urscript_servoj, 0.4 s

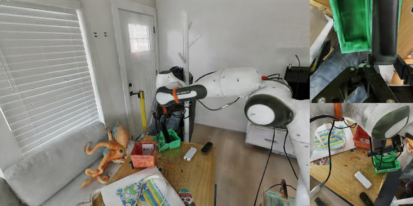R joints -1 24 -14 -83 1 117 33, 705 -179 158, 16 -12 -98, 72 69 3, 38. Camera 281 572 635, 49 -79 -37, -86 -51 -6
servoj([-0.0191, 0.4117, -0.2504, -1.4490, 0.0159, 2.0397, 0.5681])
rq_move(146)

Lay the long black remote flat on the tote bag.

servoj([0.1261, 0.2126, -0.2280, -1.6791, 0.0445, 1.9575, 0.9792])
rq_move(255)
